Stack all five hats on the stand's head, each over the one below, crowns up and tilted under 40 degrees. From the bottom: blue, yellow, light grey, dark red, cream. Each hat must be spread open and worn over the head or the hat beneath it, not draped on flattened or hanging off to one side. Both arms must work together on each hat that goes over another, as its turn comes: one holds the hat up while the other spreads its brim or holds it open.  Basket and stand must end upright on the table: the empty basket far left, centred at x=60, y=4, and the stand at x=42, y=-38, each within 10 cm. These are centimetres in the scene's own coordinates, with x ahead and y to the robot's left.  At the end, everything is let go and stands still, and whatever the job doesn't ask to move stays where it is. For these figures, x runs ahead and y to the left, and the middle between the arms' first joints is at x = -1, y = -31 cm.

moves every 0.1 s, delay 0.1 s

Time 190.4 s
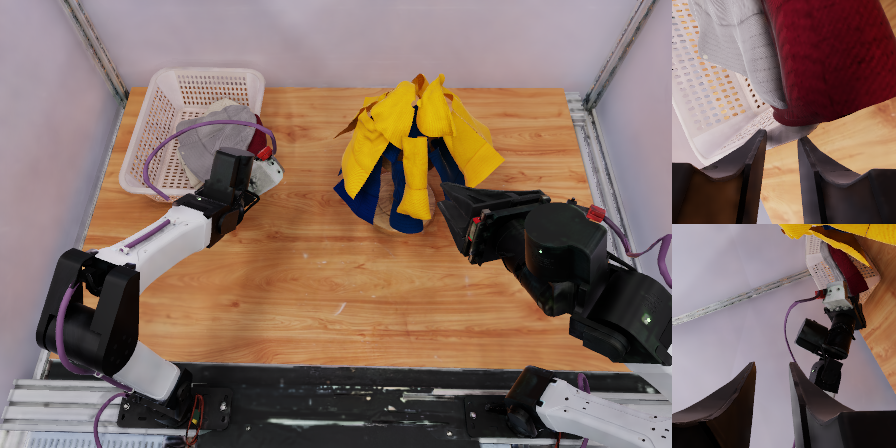C560 R538637348466531589494593465025 L437709393479565573555570454024

L502489513504500495500
L502489513504500495500
L502489513504501495500
L502489512504500496500
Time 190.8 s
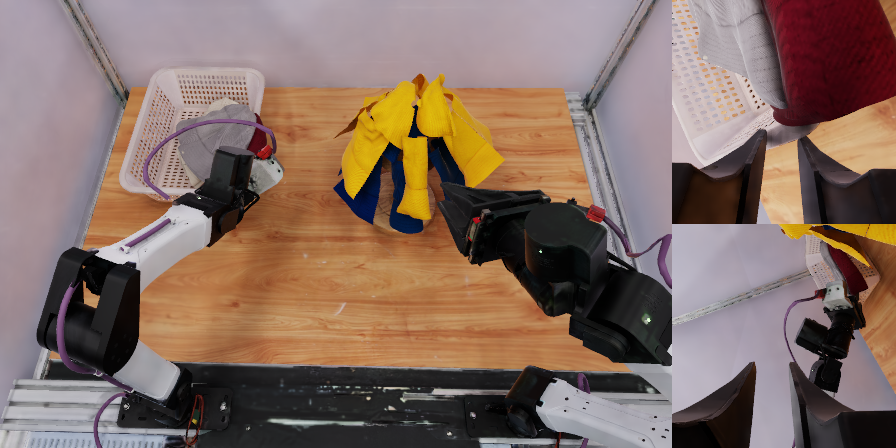C560 R538637348466531589494593465025 L437709394481565573556569453024

L502490509504500497500
L502491507504500498500
L501492505504500499500
L500494503503499499500
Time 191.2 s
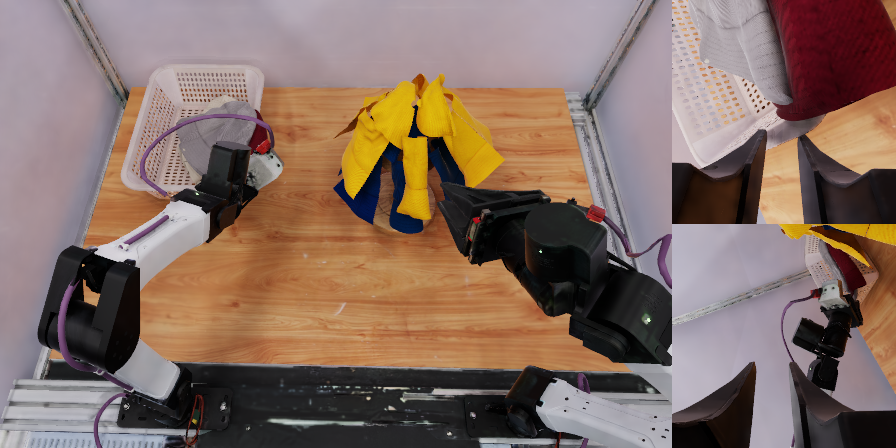C560 R538637348466531589494593465025 L438708396483565574557568454024

L499494503
L499495501
L499496501
L499497500
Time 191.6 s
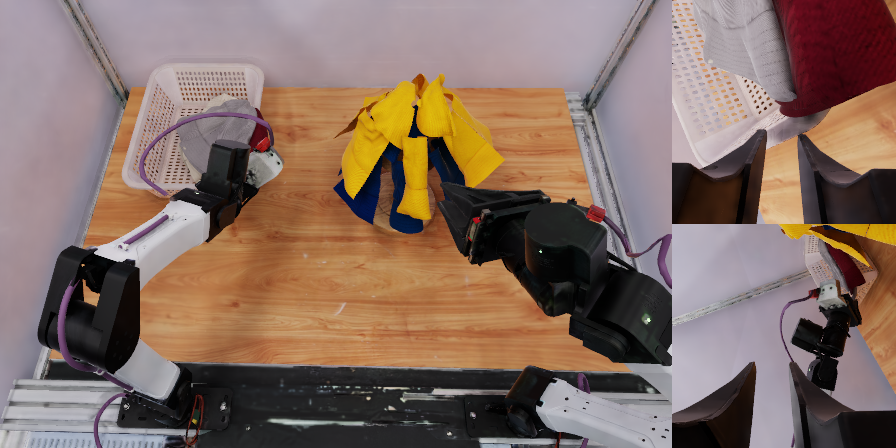C560 R538637348466531589494593465025 L438707396483564575557568455024

L498498499
L498499498
L498499498
L498499498
L498499498
L498500498
L499500498
L499502498
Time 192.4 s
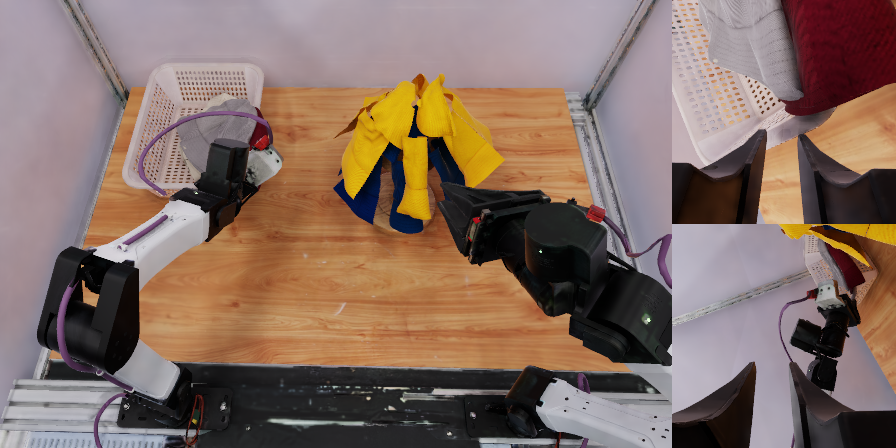C560 R538637348466531589494593465025 L437706397483562576558569457024

L500503498
L500504498
L500503498
L503497497
L505491496497501501500
L508486498496502500500
L511482501495503500500
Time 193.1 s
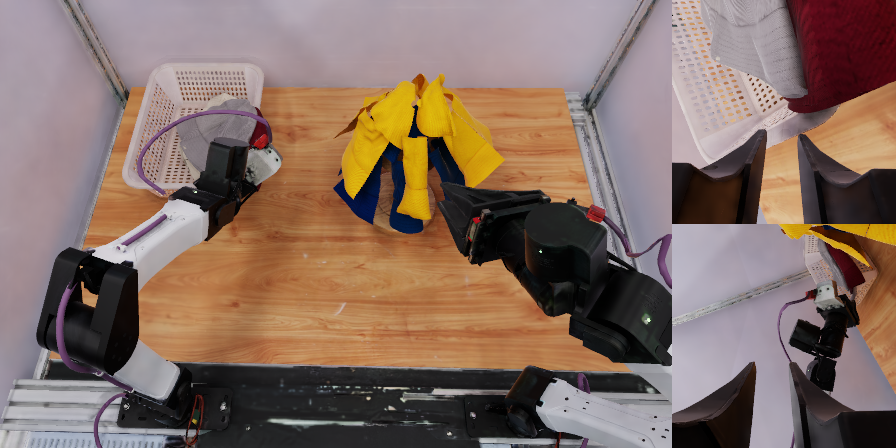C560 R538637348466531589494593465025 L437704397482563576558569457024

L511487505494504499500
L512495505492504499500
L512506503491505500500
L511517502490504500500
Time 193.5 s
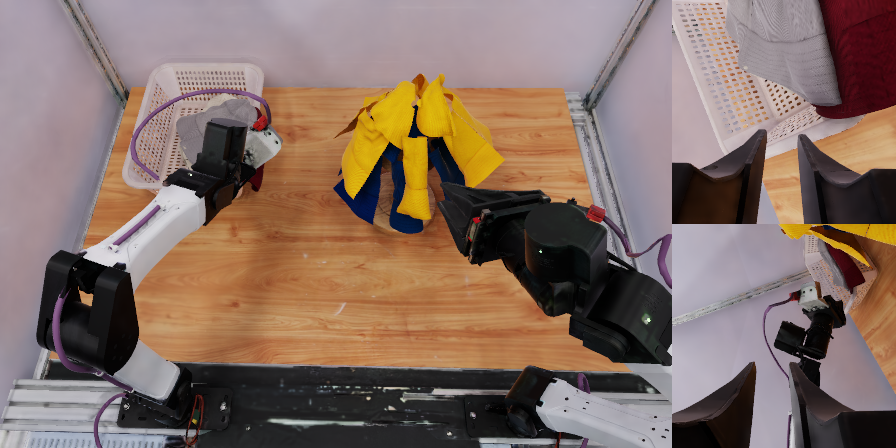C560 R538637348466531589494593465025 L439695400483562577559569457024

L509523501491504501500
L508522501492504500500
L509520502494504500500
L509519502495504500500
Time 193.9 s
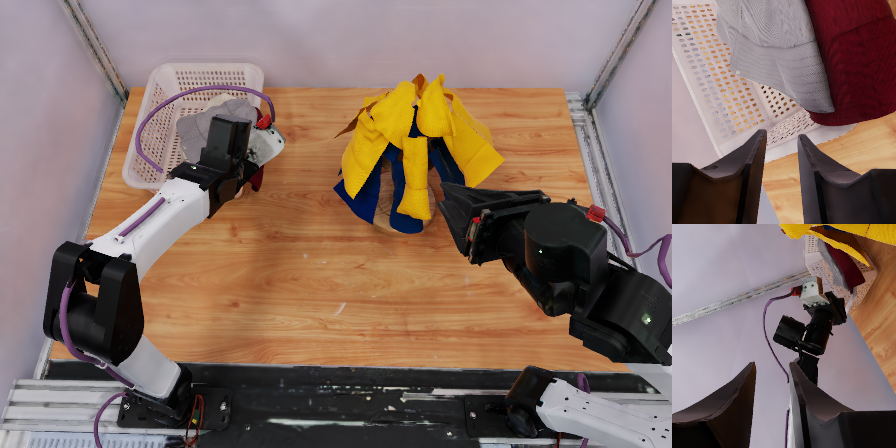C560 R538637348466531589494593465025 L440699401484565574558567454024

L509518502496503500500
L508516502496503500500
L508514502497503499500
L508513501497503499500
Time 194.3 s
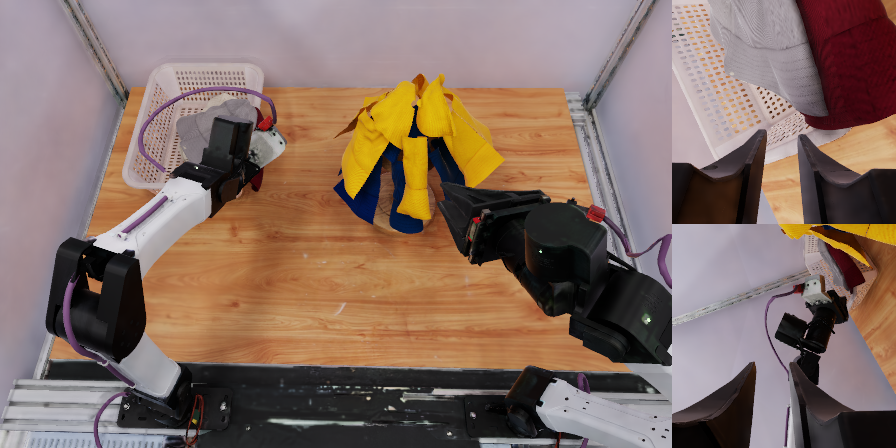C560 R538637348466531589494593465025 L440700401483566573558567453024

L508512501497503499500
L508513501497503499500
L507512500497503500500
L505508500498502500500
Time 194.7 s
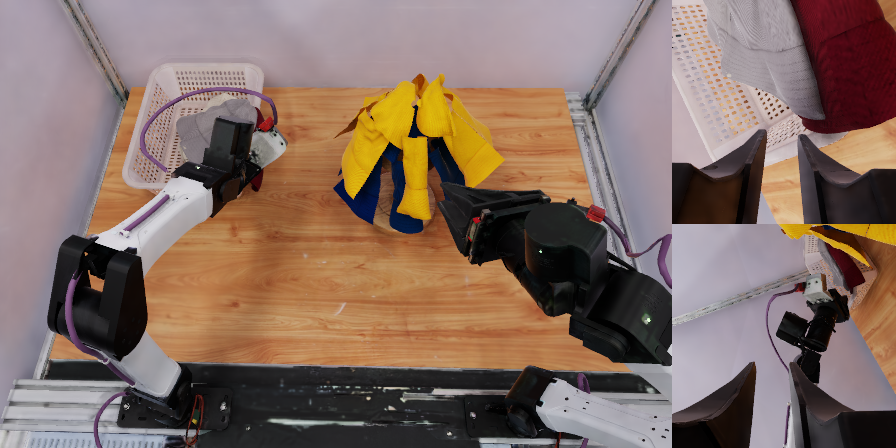C560 R538637348466531589494593465025 L440702401484567572558566452024

L503504499
L502502499
L502501499
L501501499
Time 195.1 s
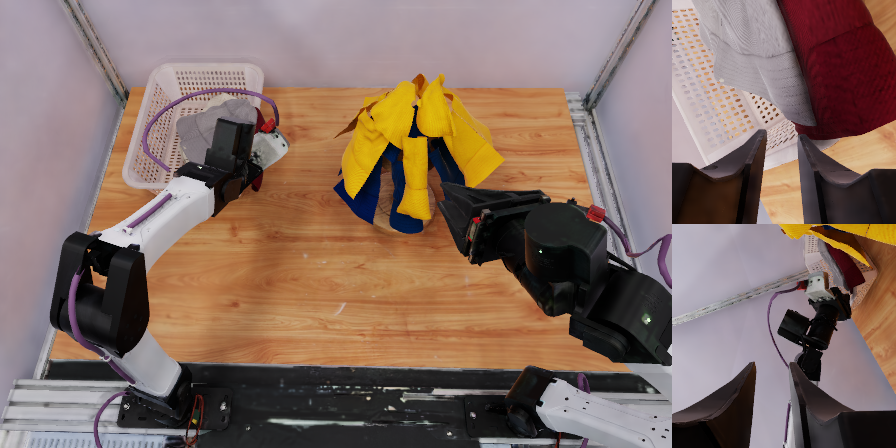C560 R538637348466531589494593465025 L441703402485568572558565451024

L501502498
L500501499
L499501499
L499502499
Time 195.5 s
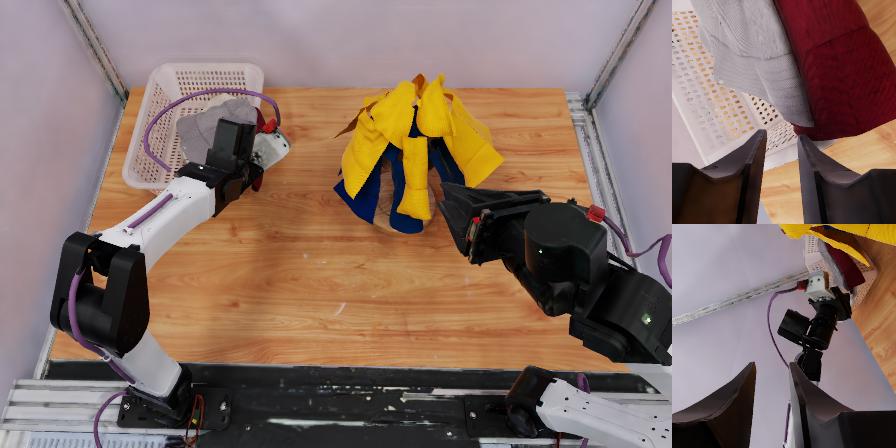C560 R538637348466531589494593465025 L441703402486568572557565450024

L499502499
L499502499
L499502499
L499504500
L499506501
L498508503
L497508504
L496507507
L495505509501501500500
L495504511
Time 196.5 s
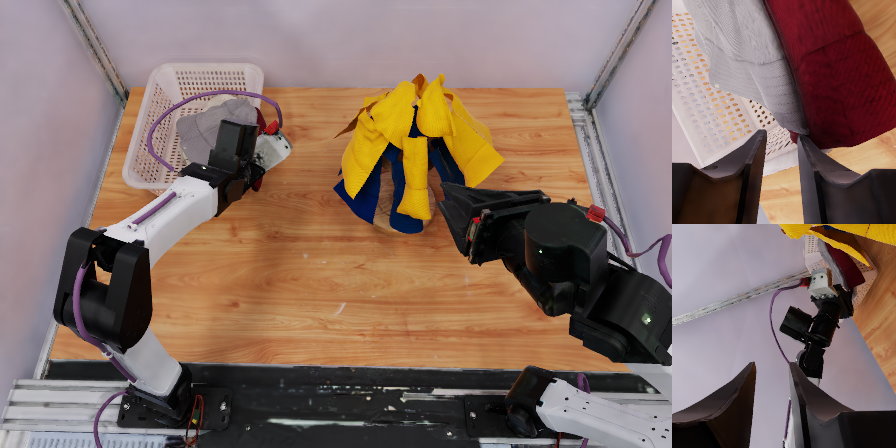C560 R538637348466531589494593465025 L442705403485568572556565449024

L493503512503501500500
L492502512503501500500
L492501512504501500500
L492501513504501500500
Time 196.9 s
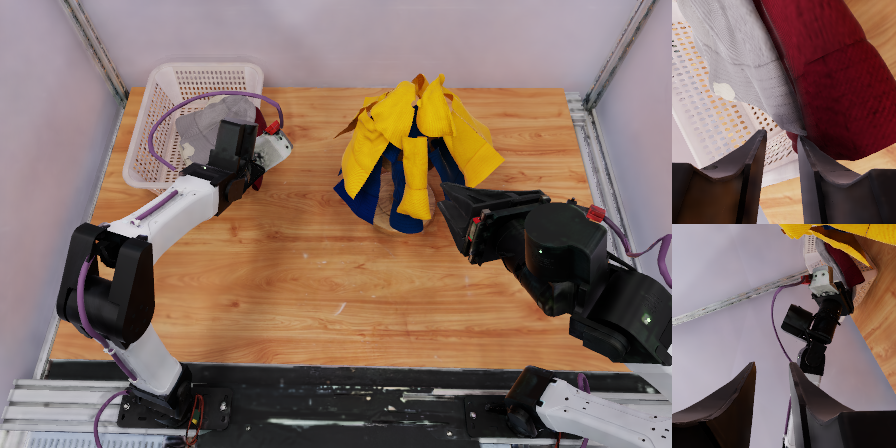C560 R538637348466531589494593465025 L441706405487567573555566449024

L492501513504501500500
L492500511504500500500
L493500507503499500500
L493500505
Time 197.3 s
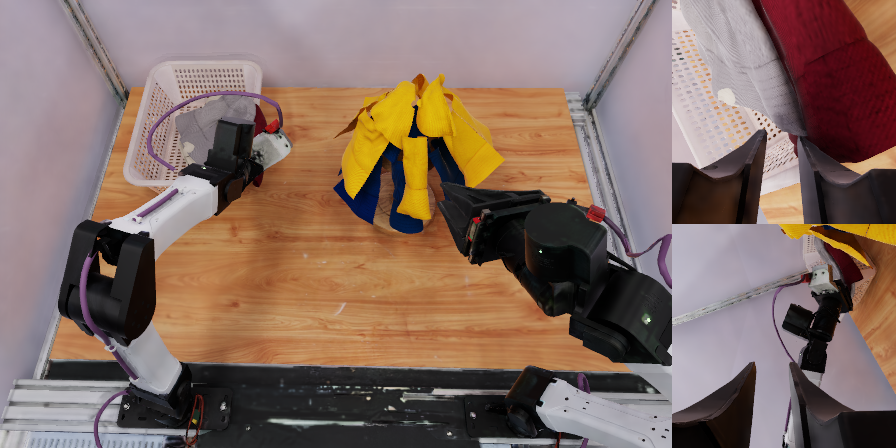C560 R538637348466531589494593465025 L441706407488565575554568450024

L493500504
L493500504
L493500503
L495500502
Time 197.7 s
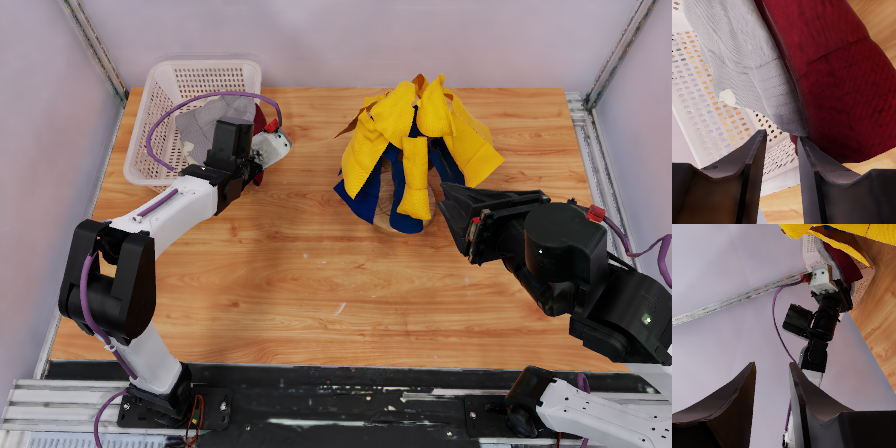C560 R538637348466531589494593465025 L440707408488564576554568451024

L497500501
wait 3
L501499497
L501498496
L501499494
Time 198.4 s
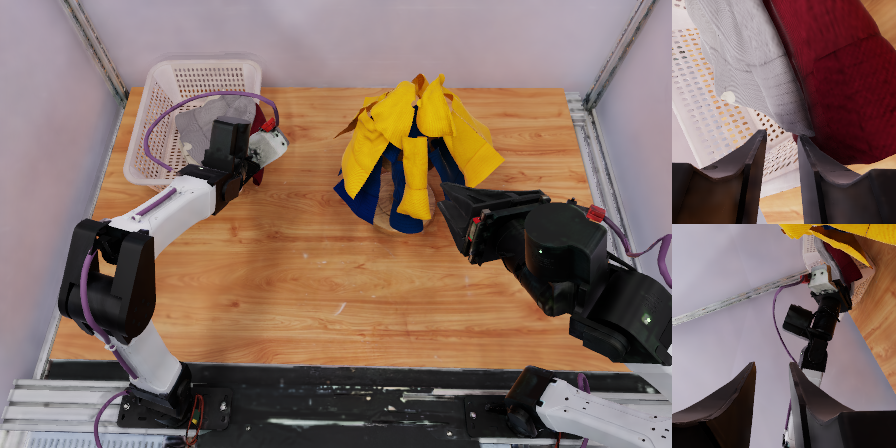C560 R538637348466531589494593465025 L440707409488564576555568451024

L501500492
L500502491
L500504489
L500504489
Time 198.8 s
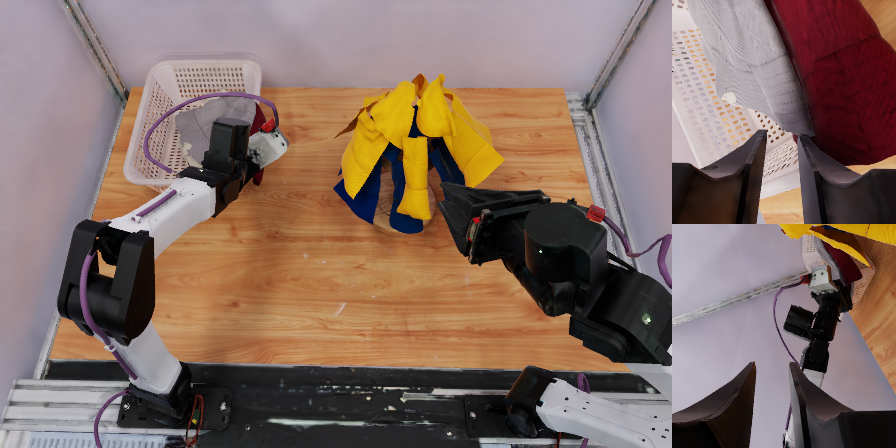C560 R538637348466531589494593465025 L440707409488563577555569452024

L500505489
L500505489496500501500
L500505489496500501500
L500505489496500501500
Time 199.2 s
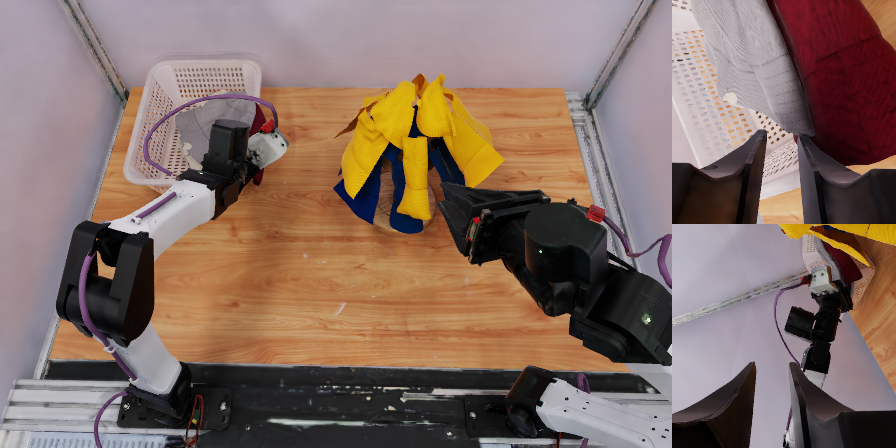C560 R538637348466531589494593465025 L440707409488561578555569454024

L500505489496500501500
L500505489496500501500
L499505490496500501500
L499505491496500501500
L499505493496500501500
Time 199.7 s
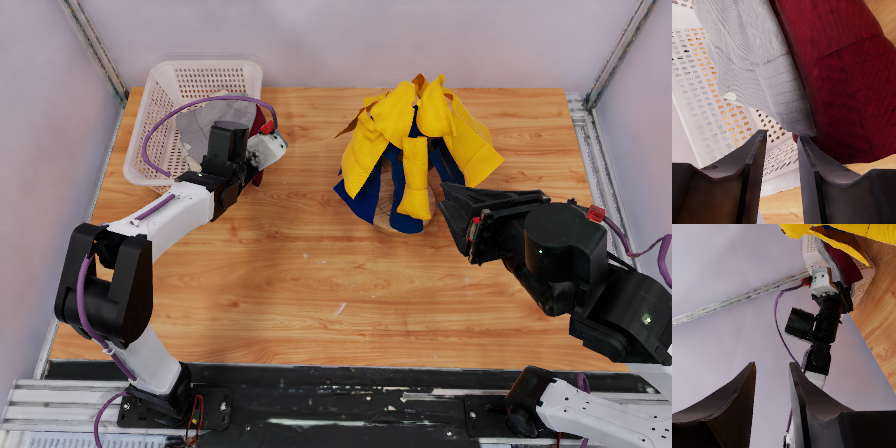C560 R538637348466531589494593465025 L439706408488562578555569453024

L500505494496500500500
L501505496
L501504497
L501504498
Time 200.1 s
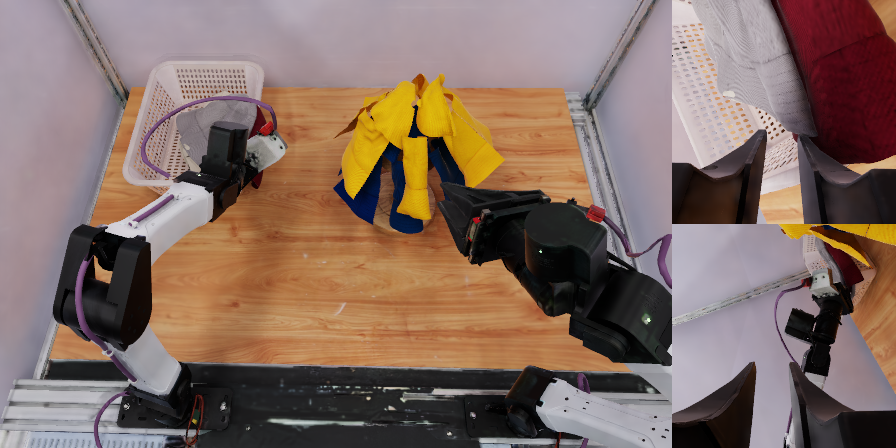C560 R538637348466531589494593465025 L439706407488563577555569453024

L501503499
L501503499
L501503499
L501503499
L501502499
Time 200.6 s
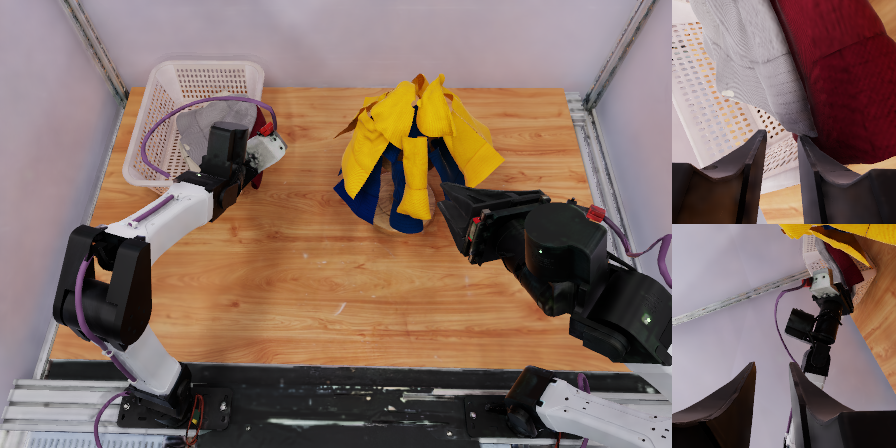C560 R538637348466531589494593465025 L439707406488563577555569452024

L500502500
hold
hold
hold
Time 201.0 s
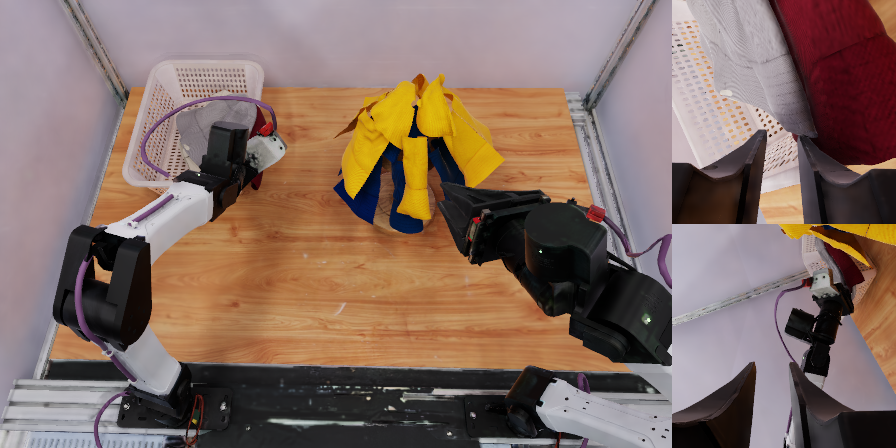C560 R538637348466531589494593465025 L439707406487564576555568452024

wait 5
L500497500496504502500
L499492498492508503500
L498491499490513505512
L498489500490518506512
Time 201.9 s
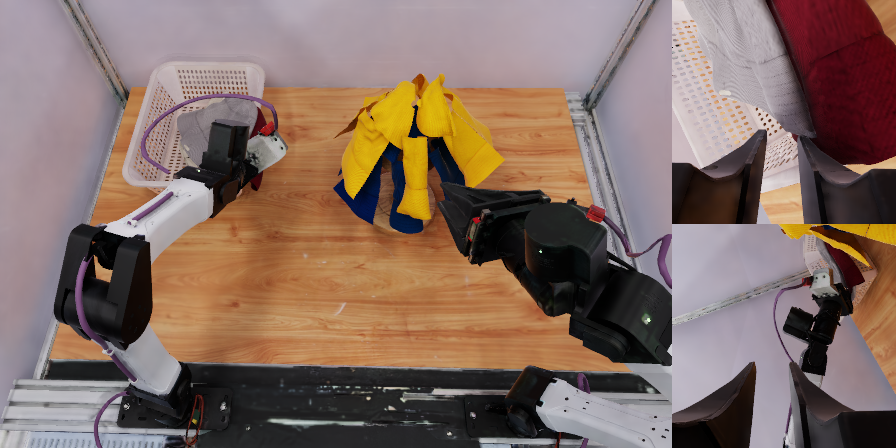C560 R538637348466531589494593465025 L439707405489569571551566445026

L495490505492521507509
L495492508493524507500
L494492511494525508500
L492491514495526508500
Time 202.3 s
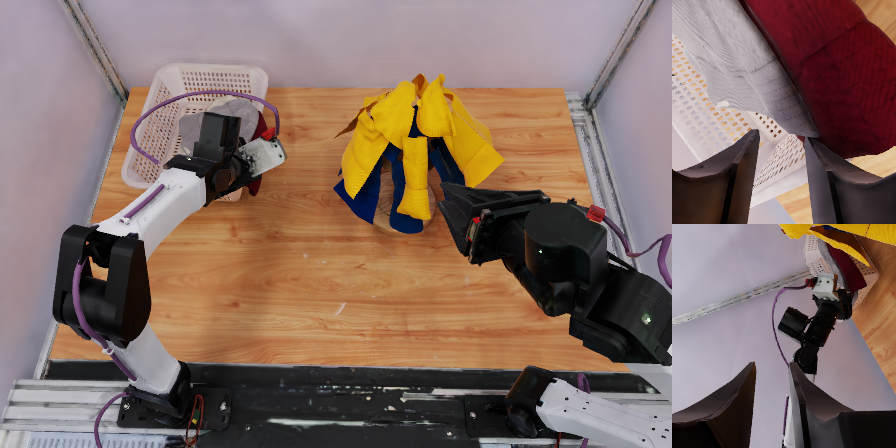C560 R538637348466531589494593465025 L438707404497576565539560431035

L490490515497526509500
L489488517498526509500
L489489517500522509500
L488490517502519508500
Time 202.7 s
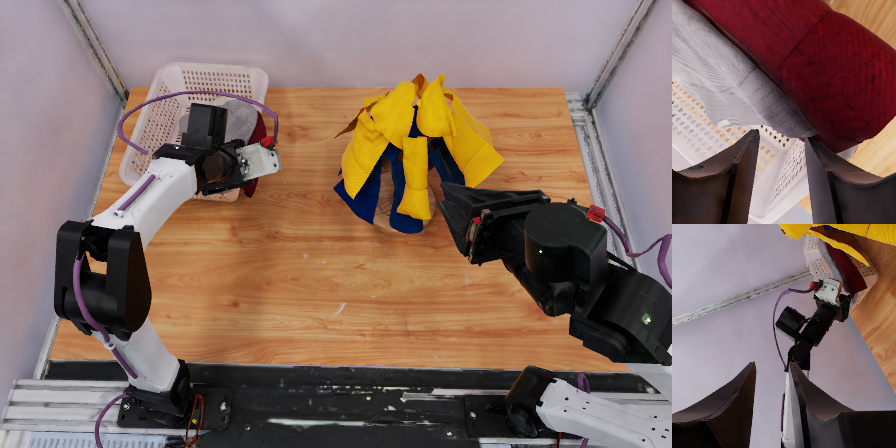C560 R538637348466531589494593465025 L437707405507583555518553417035

L488492517504516507500
L487492517504514506500
L487492517505510505500
L489492516506506504500
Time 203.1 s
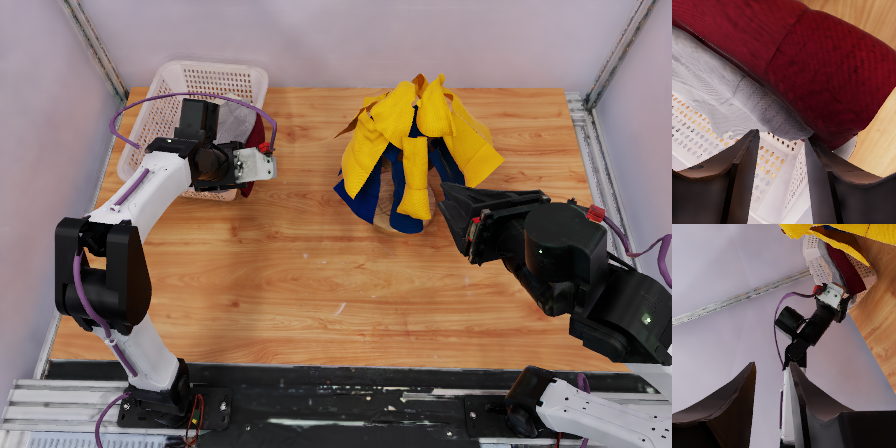C560 R538637348466531589494593465025 L436708406512585551506550414035

L490491515507504504500
L491491515507503503500
L491491515507502503500
L491491515507502503500
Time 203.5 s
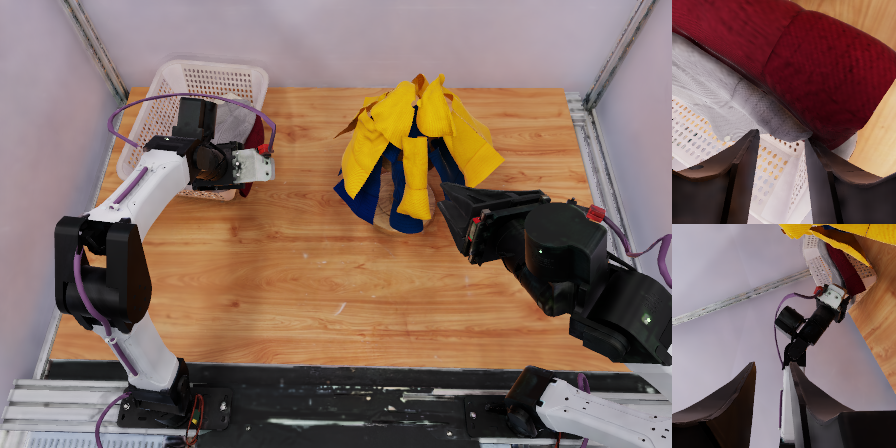C560 R538637348466531589494593465025 L436708406512586550503550414035

L491491515507501502500
L493491514507501502500
L495491513506500501500
L497491511506500501500
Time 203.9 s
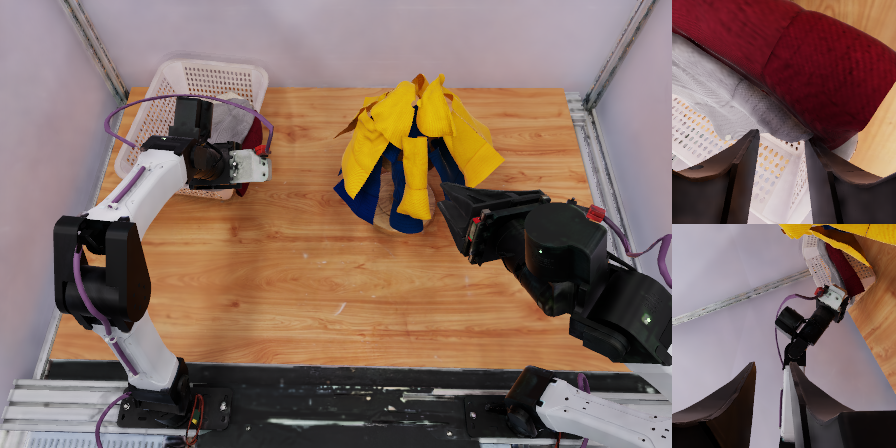C560 R538637348466531589494593465025 L434708407512585551501551414035

L499491510505499501500
L500491508505500500500
L501491507504500500500
L502492506504500500500
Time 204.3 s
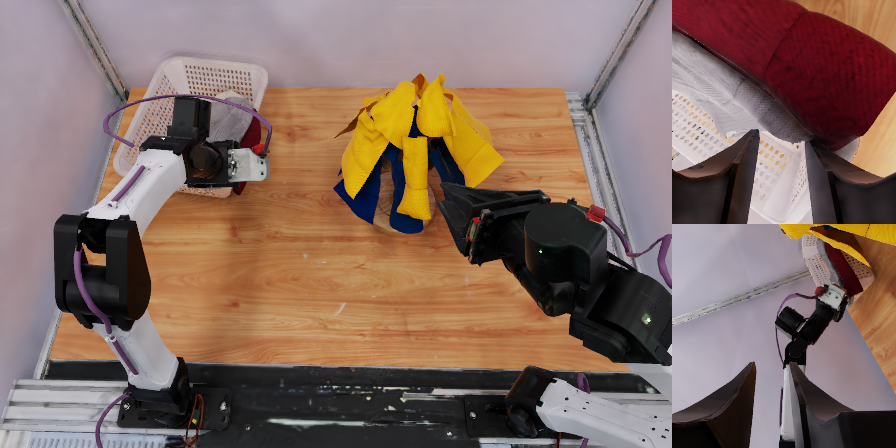C560 R538637348466531589494593465025 L433708408511584552501553415035

L502492505503500500500
L502493504503500499500
L503494502
L503494502
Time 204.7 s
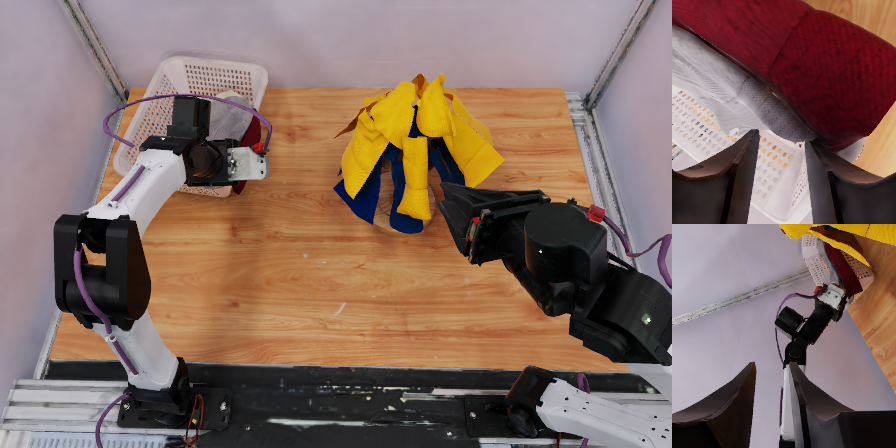C560 R538637348466531589494593465025 L433707409510584554501554416035

L503495501
L503495501
L503495501
L502496501
L502496500
L502497500
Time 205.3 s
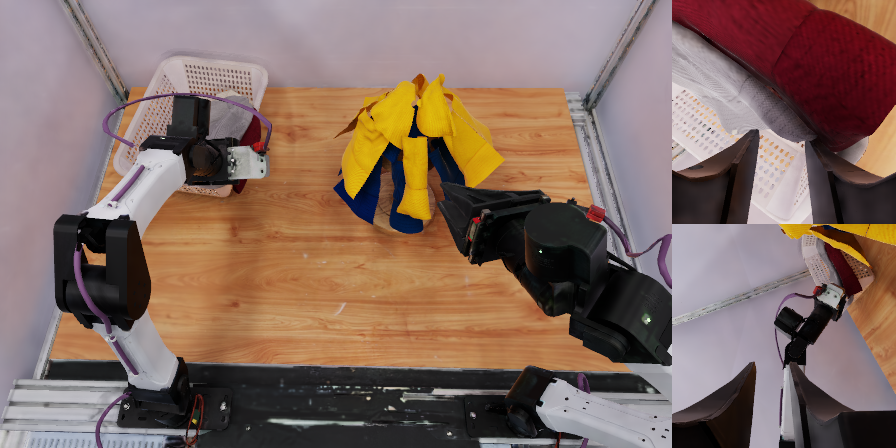C560 R538637348466531589494593465025 L433707410510583554501554416035

L502497500
L502497500
L502497500
L502497500
L501497499
L501497499
L500498499
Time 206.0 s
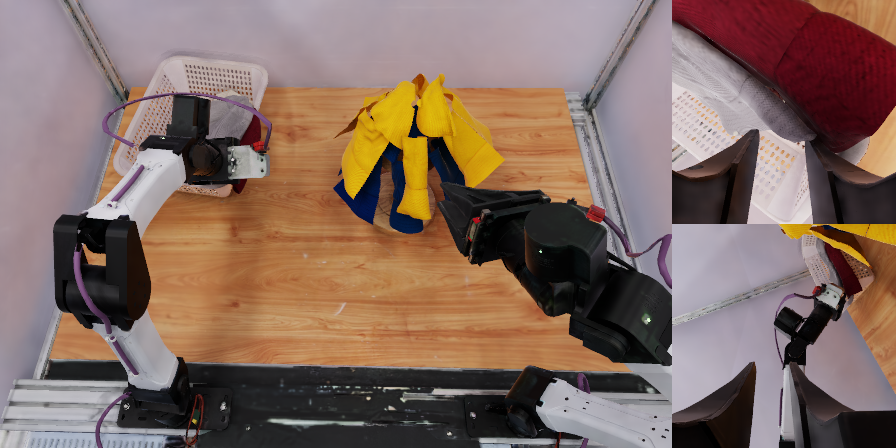C560 R538637348466531589494593465025 L433706410511583555501555417035

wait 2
L500502499
L500502499
L500502499
L499502499
L500502499
L499498499506497498500
L499494500513494495500
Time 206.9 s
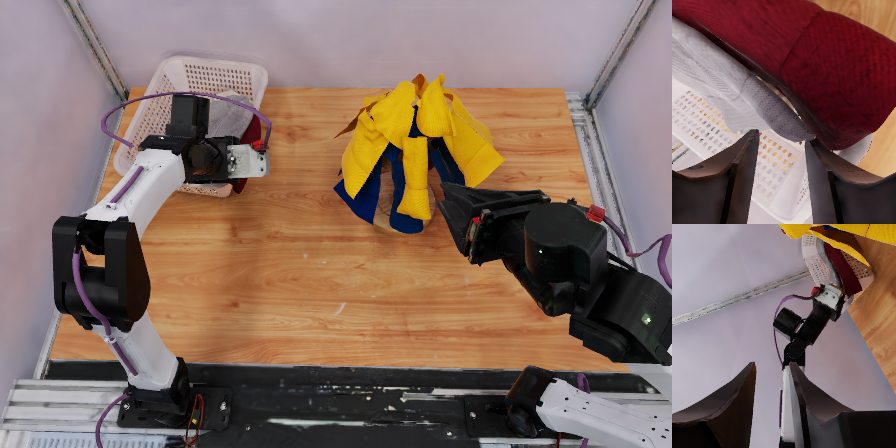C560 R538637348466531589494593465025 L433705410511582556502556417035

L498492501519492493500
L498493501522491491500
L498494506524490490500
L499496508524490489500
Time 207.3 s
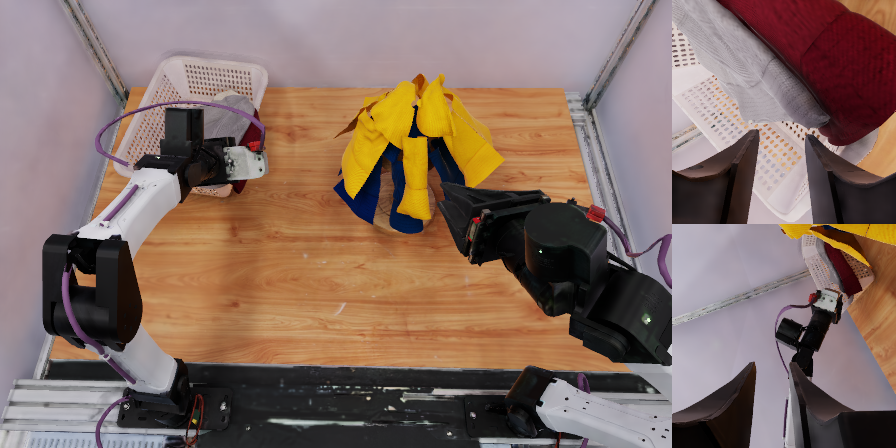C560 R538637348466531589494593465025 L433702409513571569511569428035

L499495510524489489500
L498493510525489489500
L497493508519491492500
L498494505513494495500
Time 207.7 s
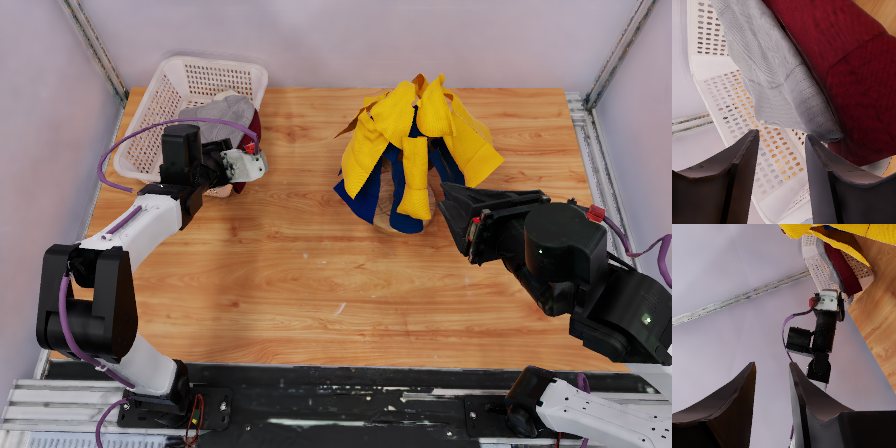C560 R538637348466531589494593465025 L433701411513554583524580445035

L499495503508496498500
L499501499504497499500
L498507496
L498511494
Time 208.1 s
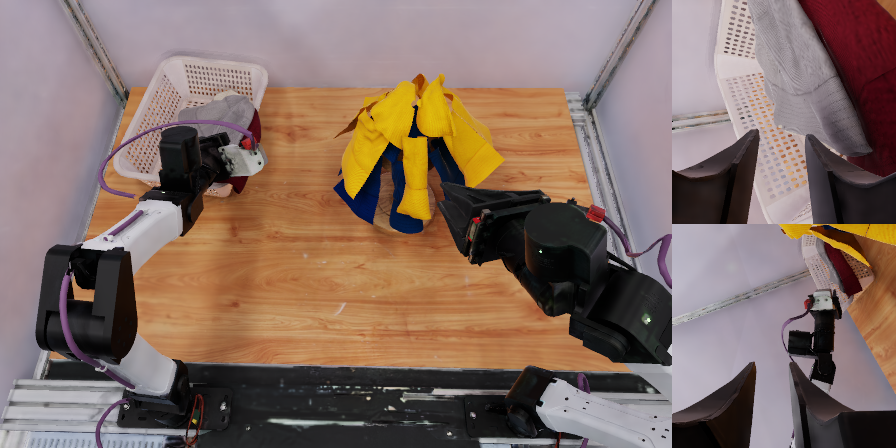C560 R538637348466531589494593465025 L433698414513544589529584454035

L498511495
L499507497
L499502499
hold
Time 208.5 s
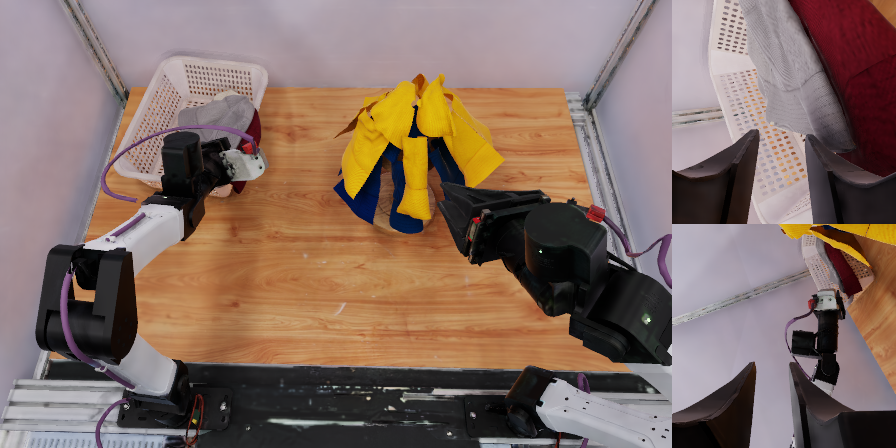C560 R538637348466531589494593465025 L433700413511545589529584454035

L500502499
L500502499
hold
hold
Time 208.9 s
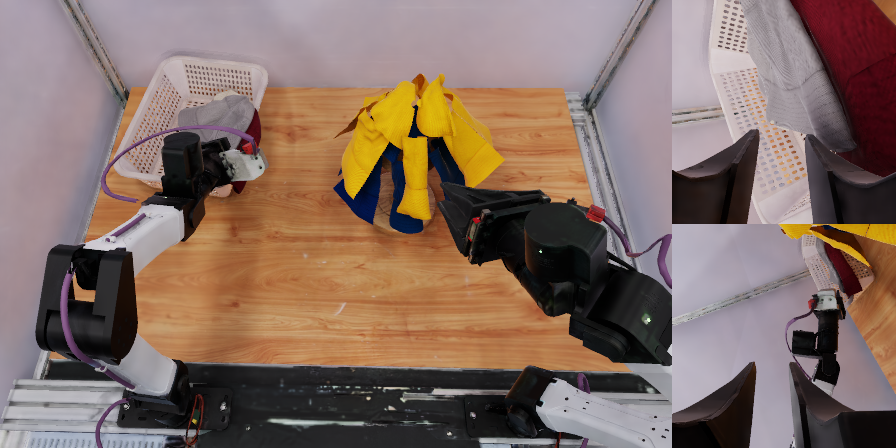C560 R538637348466531589494593465025 L433700412511545589529584454035

hold
L500501496492500502495
L500501493484500503495
L500500490477499504500
L500495490475499505500
L499502487472499505500
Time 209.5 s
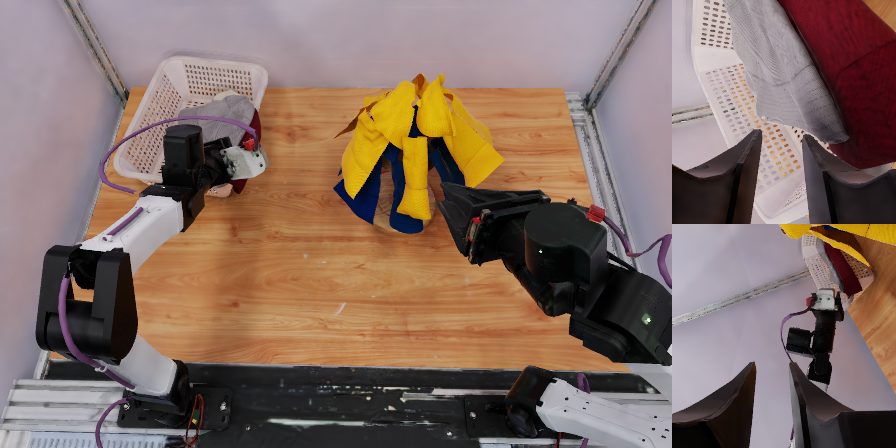C560 R538637348466531589494593465025 L433699411510555583528579445031

L498515483468499505500
L497528483466498505500
L497533483466498505500
L497532485472498504500
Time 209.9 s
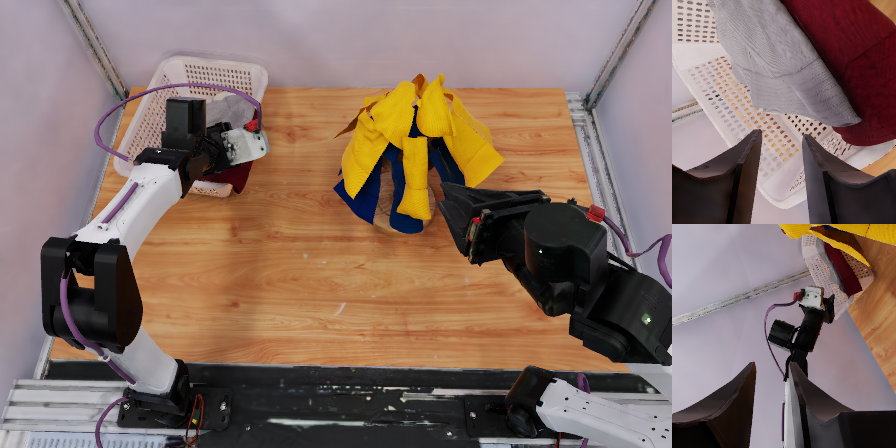C560 R538637348466531589494593465025 L433698411506574567526564428031

L498528488477499503500
L498522494484499502500
L499516501489500501500
L499511508495501500500
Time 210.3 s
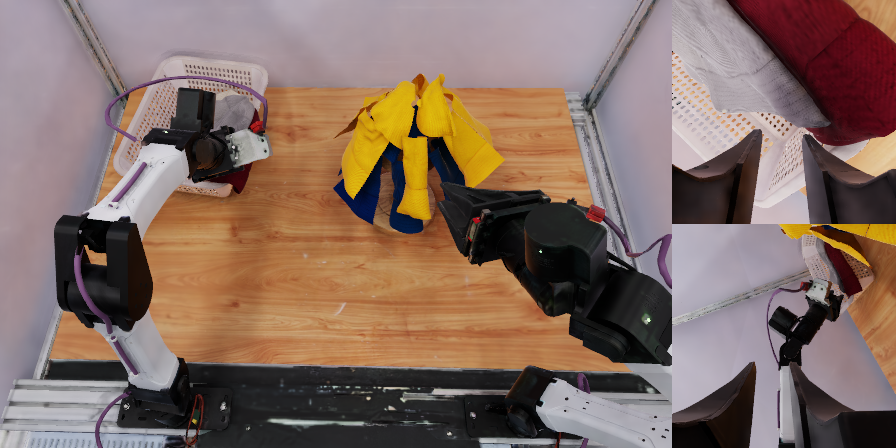C560 R538637348466531589494593465025 L433705409504583555525552419031

L499507513498503498500
L499505516503506495500
L501502521508510493500
L501501520508509493500
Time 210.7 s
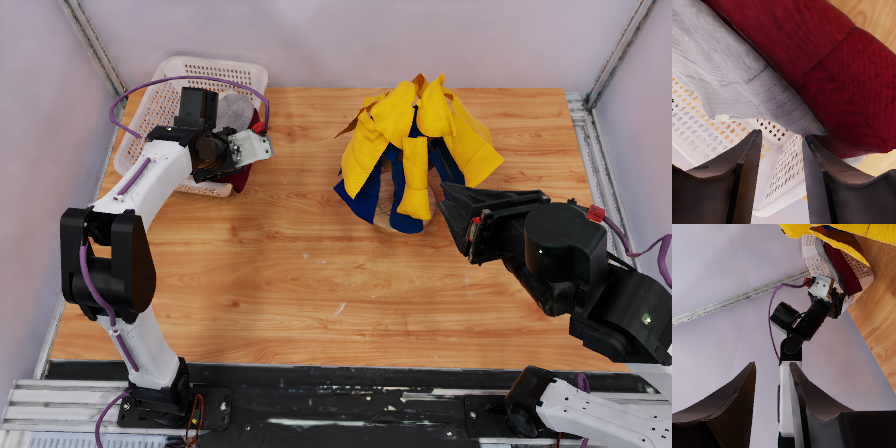C560 R538637348466531589494593465025 L433706411507583555525552418031

L500503518510511492500
L502501516510513492500
L502500516512514491500
L502497516512514491500
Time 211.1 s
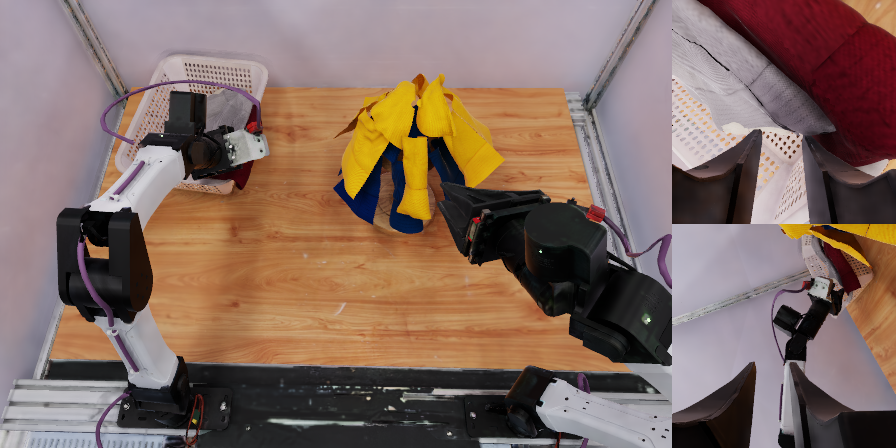C560 R538637348466531589494593465025 L433708414515579560523556421031

L504496517513514491500
L505496518514515491500
L505495516512513492500
L505495512510510495500
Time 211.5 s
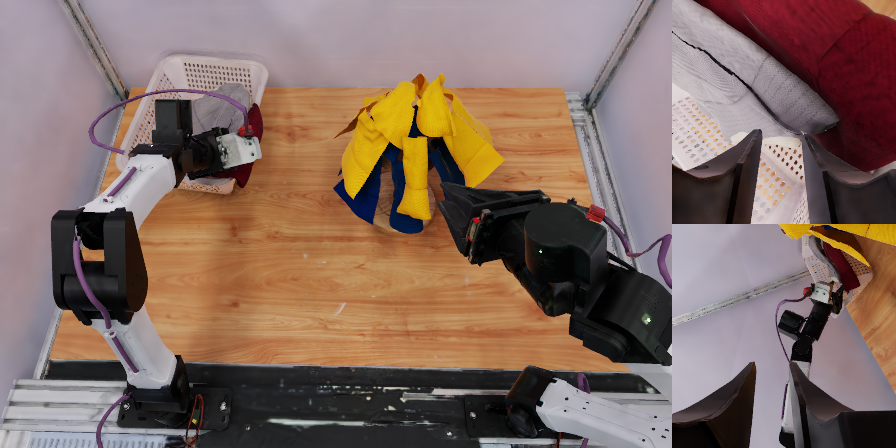C560 R538637348466531589494593465025 L432708417526571565521562424031

L504495509507508497500
L503496507505506498500
L502496506504505499500
L501497504502504499500
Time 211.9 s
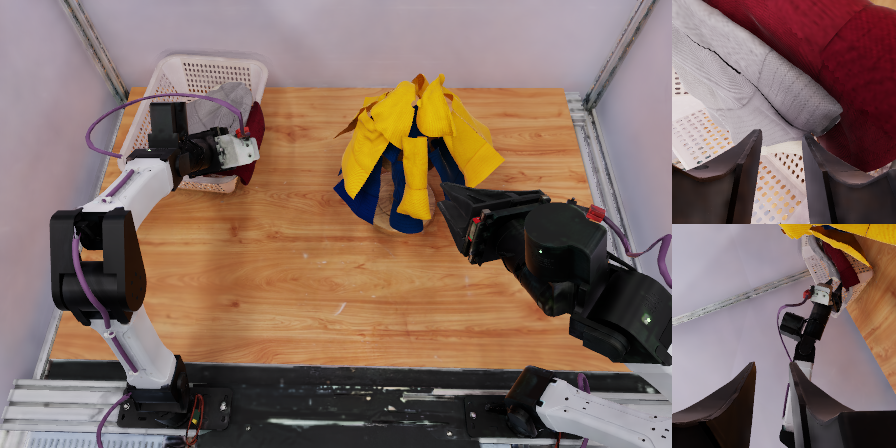C560 R538637348466531589494593465025 L433707419531567568519566427031

L500501501500503499500
L499503499
L498503499
L499504499
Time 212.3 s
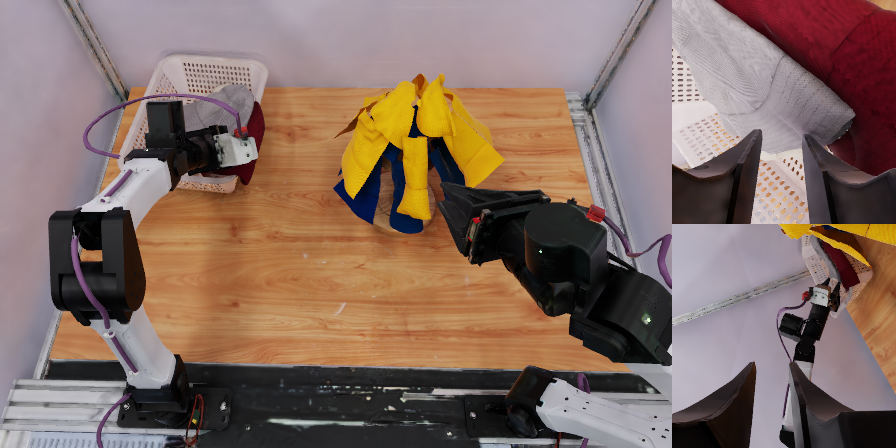C560 R538637348466531589494593465025 L434706420534564569517567428031

L500504499
L500504499
L500503499
L500503499
hold
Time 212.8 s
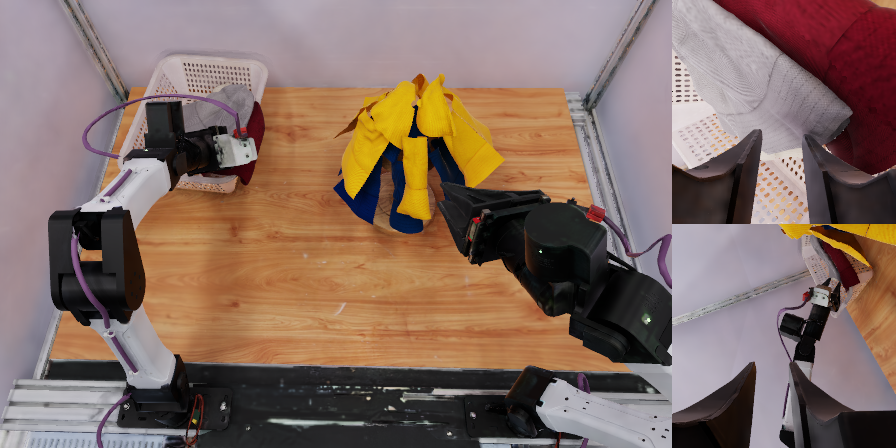C560 R538637348466531589494593465025 L434707420534565568517567428031

hold
hold
L498497498
L496493496500501500500
L495490492500503500500
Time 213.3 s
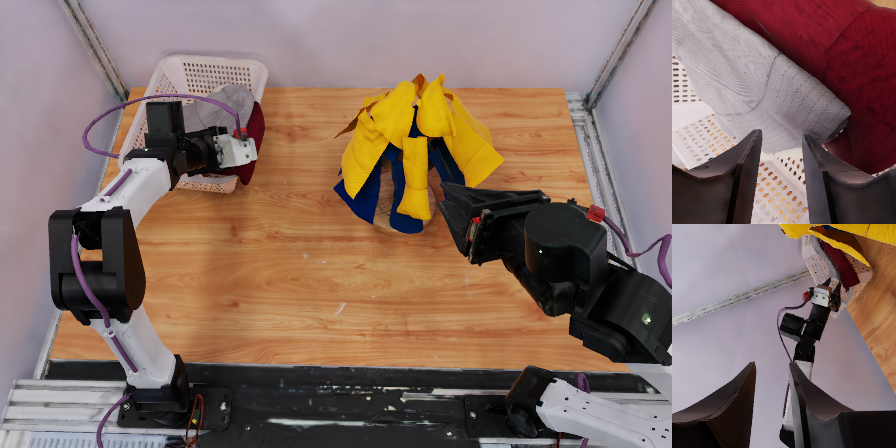C560 R538637348466531589494593465025 L434707420534566567517566427031

L494487489500504500500
L494485488501505500500
L497482488502506500500
L499479488504506500500
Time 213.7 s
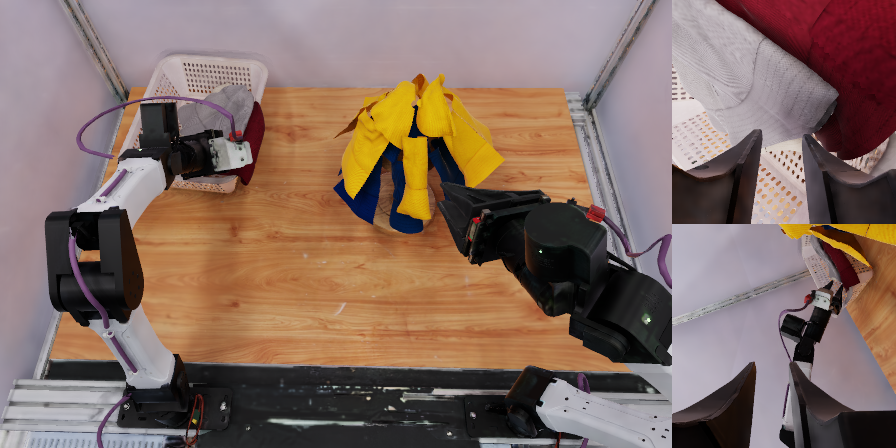C560 R538637348466531589494593465025 L431708417535568564515563424031

L500478490505506499500
L501480492505505499500
L501484494504504499500
L502489495503503499500
